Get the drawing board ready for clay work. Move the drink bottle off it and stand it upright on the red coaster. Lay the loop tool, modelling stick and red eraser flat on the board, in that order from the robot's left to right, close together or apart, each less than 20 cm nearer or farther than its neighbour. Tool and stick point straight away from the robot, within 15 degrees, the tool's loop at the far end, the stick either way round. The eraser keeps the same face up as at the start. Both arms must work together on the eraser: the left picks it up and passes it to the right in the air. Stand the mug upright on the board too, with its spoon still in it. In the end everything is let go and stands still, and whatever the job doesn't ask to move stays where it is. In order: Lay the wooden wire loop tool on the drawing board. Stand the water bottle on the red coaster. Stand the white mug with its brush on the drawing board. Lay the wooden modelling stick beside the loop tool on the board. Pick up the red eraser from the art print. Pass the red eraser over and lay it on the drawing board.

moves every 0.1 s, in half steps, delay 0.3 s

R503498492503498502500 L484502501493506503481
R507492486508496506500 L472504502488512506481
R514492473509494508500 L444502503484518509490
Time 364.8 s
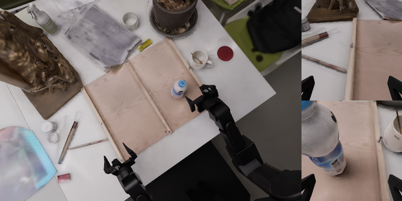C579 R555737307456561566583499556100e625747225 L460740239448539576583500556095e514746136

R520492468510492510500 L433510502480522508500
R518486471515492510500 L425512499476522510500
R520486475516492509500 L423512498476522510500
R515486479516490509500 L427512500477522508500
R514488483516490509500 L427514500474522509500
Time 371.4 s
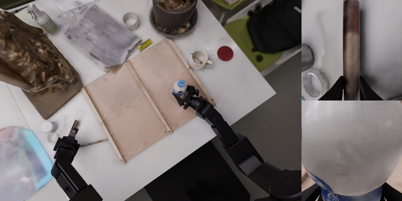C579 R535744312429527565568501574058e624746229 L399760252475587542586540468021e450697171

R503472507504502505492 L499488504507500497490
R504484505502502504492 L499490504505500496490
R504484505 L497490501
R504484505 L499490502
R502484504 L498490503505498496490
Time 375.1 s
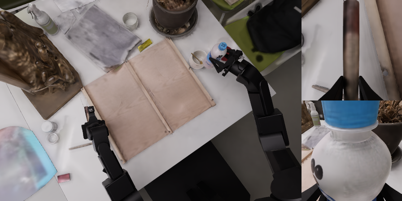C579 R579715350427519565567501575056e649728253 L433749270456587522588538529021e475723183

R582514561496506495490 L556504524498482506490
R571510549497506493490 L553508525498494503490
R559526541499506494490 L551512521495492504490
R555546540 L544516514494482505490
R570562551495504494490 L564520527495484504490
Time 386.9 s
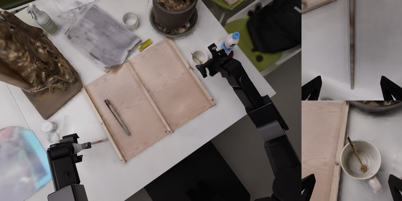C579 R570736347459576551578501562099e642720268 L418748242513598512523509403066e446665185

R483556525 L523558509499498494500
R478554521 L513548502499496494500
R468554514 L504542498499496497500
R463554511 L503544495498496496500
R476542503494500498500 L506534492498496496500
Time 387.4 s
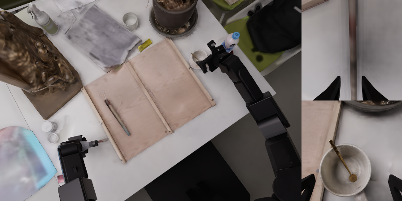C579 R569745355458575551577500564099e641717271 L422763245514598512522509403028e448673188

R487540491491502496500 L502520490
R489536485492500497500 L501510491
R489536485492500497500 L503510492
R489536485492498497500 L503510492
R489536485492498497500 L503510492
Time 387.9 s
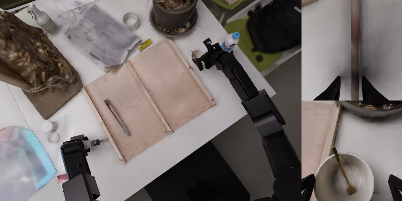C579 R567746358457574552577500563100e637717273 L422767245515598513523509403028e450676191

R492534487492500497469 L503508492497498498472
R493534485493500495469 L502506494498498499472
R496536488493500495482 L502506497498498499485
R496534485492500497500 L501504498498500499490
R496534485492500497500 L501504498498500499490
R492514490 L502504497499500502490
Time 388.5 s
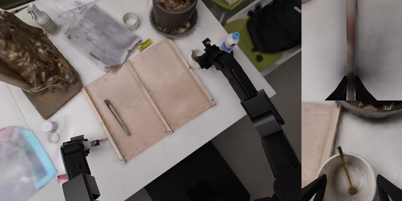C579 R566747358458575552578499563067e636717273 L422767244515598512524508403011e450676191

R494514491 L502504497
R494514491 L504504498
R494490491 L507482497
R497466491 L507458497
R493428495 L504420505
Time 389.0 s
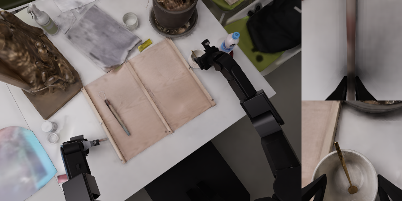C579 R566749357459576550578500563068e636717273 L422767244514598511524508403011e449674189

R493390503507498505500 L499388516507500497490
R492402512510498507500 L499412529511502498490
R492420519514498507500 L506458523509502497490
R502444521511500505500 L512492511503500495490
R506454519509502504500 L512496508
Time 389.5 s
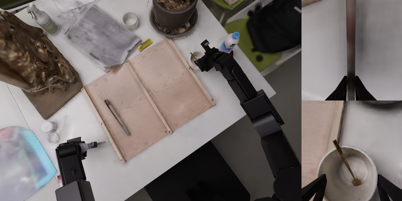C579 R564743353460580545577502564068e636717273 L421753243513599510524506403011e447669186

R508456520509502504500 L510496507
R508456520509502504500 L510496507
R507462517508502503500 L505496506
R505476511 L505496506
R501492503 L504496505
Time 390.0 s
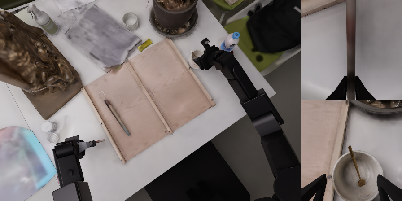C579 R564739355459578548577501564068e636716274 L422753243514598511524507403011e446667185

L502496504
L501498503
hold
hold
hold
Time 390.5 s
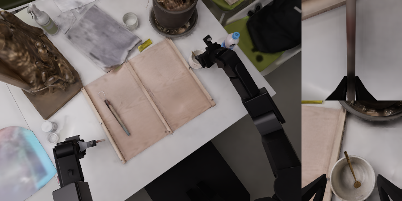C579 R565737355458577549577501564068e636715275 L422753244515598511524507403011e446667185

R500500500500500500532
R500500500500500500532
R500500500500500500519
hold
hold
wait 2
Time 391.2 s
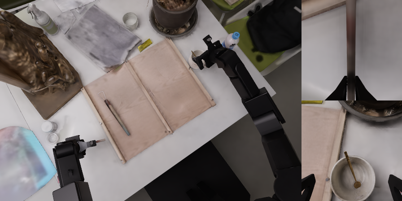C579 R565737355458577549577501564100e636715275 L422753244515598511524507403011e446667185

R500522500495498497500
R501546503491498492500
R504562505488500489500
R500568500488500489500
R497552498492500494500
R494544498495498497500
R491540496
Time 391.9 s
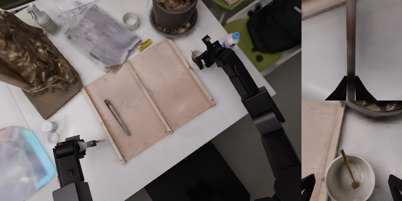C579 R566743357461580545576500564100e636715276 L422753244515598511524507403011e446667185

R490542493495500497500
R490538490495500497500
R489544488492500497500
R487548486492498497500
R489554485492498497500
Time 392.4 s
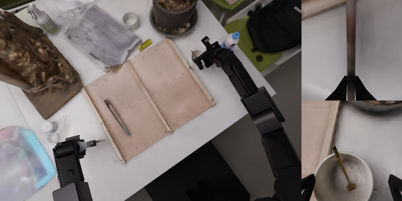C579 R567746358461580546576500565100e635714276 L422753244515598511524507403011e446667185

R490558483491500496500
R491562482490500493500
R492560480490500493500
R494560477490500493500
R494560477487500494500
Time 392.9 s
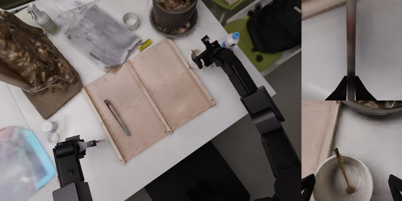C579 R566746360460578548576500565100e635714276 L422753244515598511524507403011e446667185

R494560474487500494500
R495560475487500494469
R495560475487498494469
R499560477488500492481
R502552480492500494500
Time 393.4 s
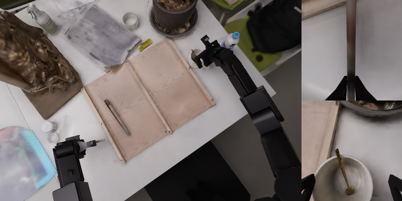C579 R565746360459578548576500565087e634714276 L422753244515598511524507403011e446667185

R490526483
R490526483
R491526482
R491526482
R491526482
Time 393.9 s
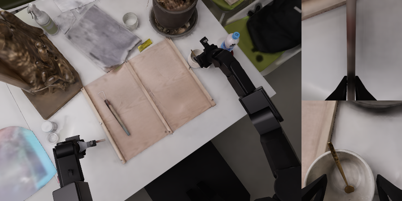C579 R566750359462580546577500564067e634715276 L422753244515598511524507403011e446667185

R491526482
R491526482
R491526482
R491526482
R491526482
R491526482
R491526482
R494508491498498499500
R498492499500500500500
R497478498
R494462498
R487452498502498501500
R480446498501496503500
R478454500
R478456504507498505500
R481466504505498503533
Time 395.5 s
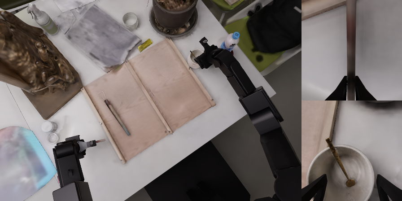C579 R566749356465584541577501564067e634715276 L422753244515598511524507403011e446667185

R482470505505498503533
R484472506507498505520
R484472506507498505500
R484474506505498503500
R485474504505498503500
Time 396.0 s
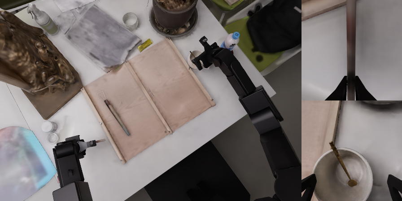C579 R566747356465584542577501564099e633714277 L422753244515598511524507403011e446667185

R487480505
R490496500
R496508499
R498512499
R503514499
